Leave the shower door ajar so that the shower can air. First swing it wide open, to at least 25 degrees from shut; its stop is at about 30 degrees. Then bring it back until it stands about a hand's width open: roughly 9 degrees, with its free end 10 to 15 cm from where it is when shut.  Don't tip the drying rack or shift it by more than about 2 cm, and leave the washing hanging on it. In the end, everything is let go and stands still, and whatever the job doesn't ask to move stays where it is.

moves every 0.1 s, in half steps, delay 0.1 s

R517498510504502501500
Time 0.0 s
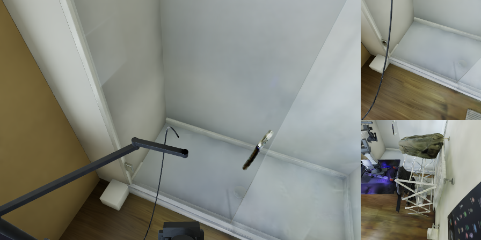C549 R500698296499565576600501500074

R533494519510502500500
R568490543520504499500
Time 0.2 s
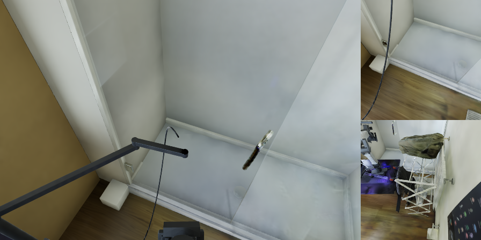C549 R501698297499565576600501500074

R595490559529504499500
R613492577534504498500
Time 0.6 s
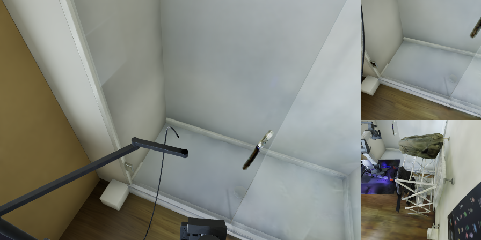C549 R518693305507551586600501491074

R615502600540496494500
R612496605542496494500
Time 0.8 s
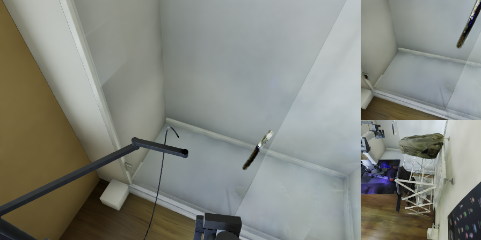C549 R529693312510544589599502488074

R610488607546498493500
R600484607545498491500
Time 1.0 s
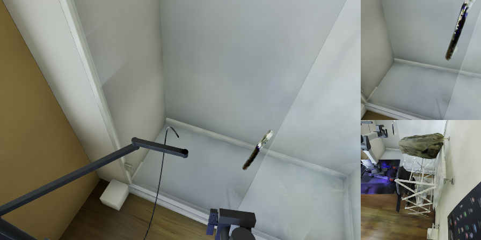C549 R539694319512535593599502487074

R592474607545500491500
R561466592539500493500
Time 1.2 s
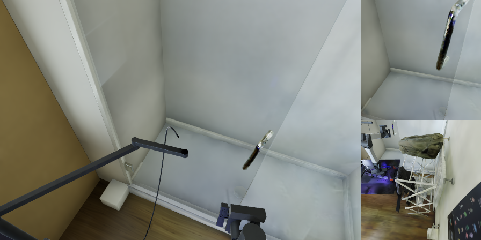C549 R548696326513527595599502486074

R538468573532500494500
R515474544522498497500
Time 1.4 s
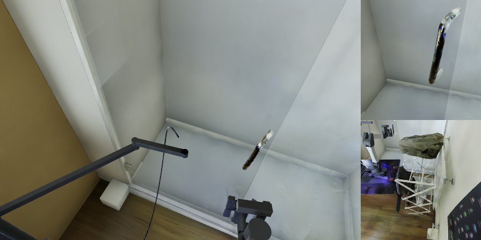C549 R553694333515518597599501485074

R506486525512498499500
R501502514
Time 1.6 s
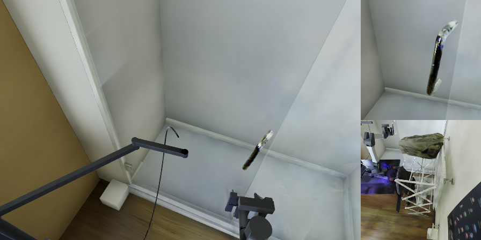C549 R555691336515512598599501484074

R500512510
R502518508
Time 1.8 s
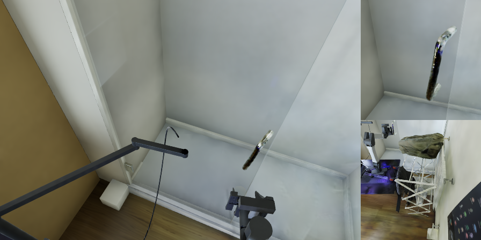C549 R555689336516510598599500484074

R500520508
R500520508
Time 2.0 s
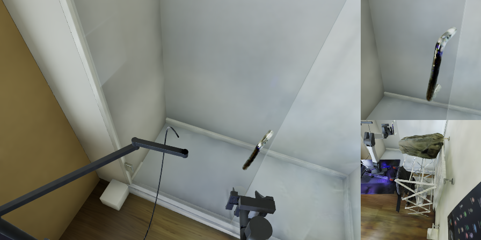C549 R555689337515509598599500485074

R499516504
R500506502
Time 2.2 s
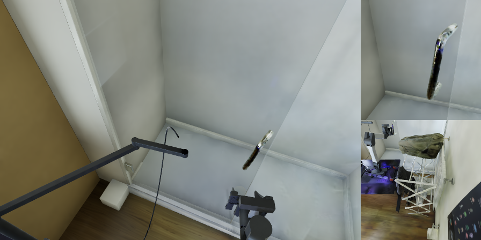C549 R555691337515511598599501485074

hold
hold
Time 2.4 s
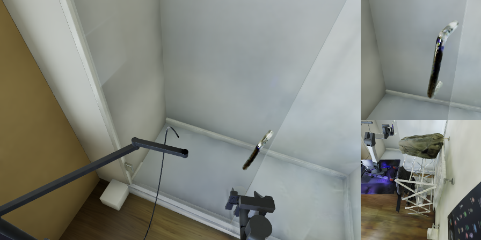C549 R555692338514511598599502485074

hold
hold
